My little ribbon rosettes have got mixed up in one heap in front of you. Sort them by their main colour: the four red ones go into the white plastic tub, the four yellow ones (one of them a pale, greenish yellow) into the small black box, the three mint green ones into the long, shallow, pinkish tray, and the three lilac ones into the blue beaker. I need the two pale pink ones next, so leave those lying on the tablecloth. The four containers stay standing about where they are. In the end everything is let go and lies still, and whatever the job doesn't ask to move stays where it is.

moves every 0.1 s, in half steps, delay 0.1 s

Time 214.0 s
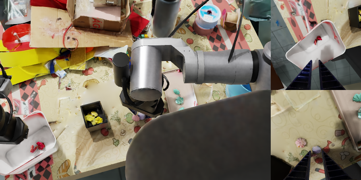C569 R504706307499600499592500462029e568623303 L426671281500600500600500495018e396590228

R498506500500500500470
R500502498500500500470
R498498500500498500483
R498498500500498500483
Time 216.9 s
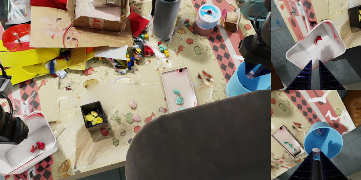C569 R579673326499600500593501462017e624589286 L426671281500600500600500495018e396590228

R511606496
R505586495
R500558498
R500540498e496532499
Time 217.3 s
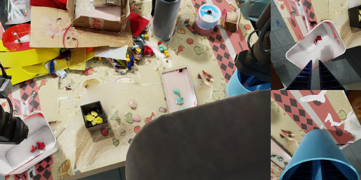C569 R580691325499600499593500462017e623597286 L426671281500600500600500495018e396590228

R502518500e498520498
R500506498
hold
hold
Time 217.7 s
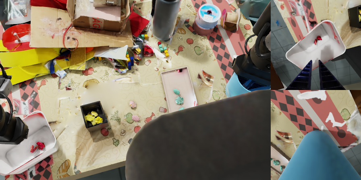C569 R580693325499600499592501462017e623599286 L426671281500600500600500495018e396590228

R502498500
R503498497
R503498497500500500514
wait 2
R498500500500500500492
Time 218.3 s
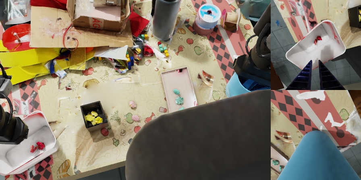C569 R580693325499600499593500462026e623599286 L426671281500600500600500495018e396590228

R498500500500500500492
R498500500500500500494
hold
hold
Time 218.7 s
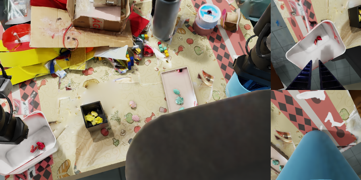C569 R580693325499600499593500462020e624598286 L426671281500600500600500495018e396590228

hold
R500474500
R500450502
R501402506
R497368503
R498364510
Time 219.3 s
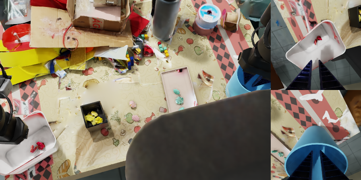C569 R580675324499600498592500462020e625591285 L426671281500600500600500495018e396590228

R498376508
R499418506502500500525
R499454506502500500525
R502482500500500500515
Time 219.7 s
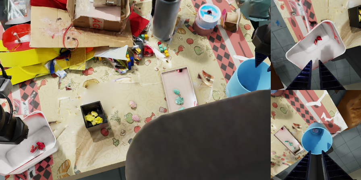C569 R580658325499600498593500462042e625583284 L426671281500600500600500495018e396590228

R502492502
hold
hold
hold
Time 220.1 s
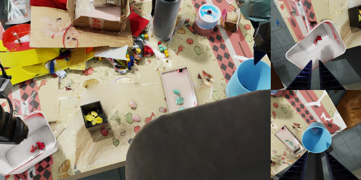C569 R580657325499600499593500462044e625583284 L426671281500600500600500495018e396590228

hold
hold
hold
hold
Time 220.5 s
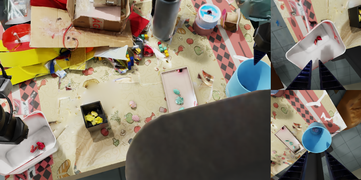C569 R580657325499600499593500462044e625583284 L426671281500600500600500495018e396590228

hold
hold
hold
hold
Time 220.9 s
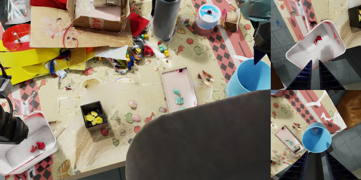C569 R580657325499600499593500462044e625582284 L426671281500600500600500495018e396590228

hold
hold
hold
hold
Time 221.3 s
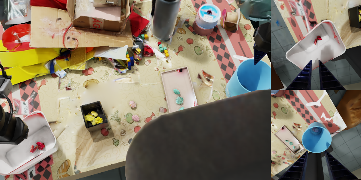C569 R580657325499600499593500462044e625582284 L426671281500600500600500495018e396590228

done
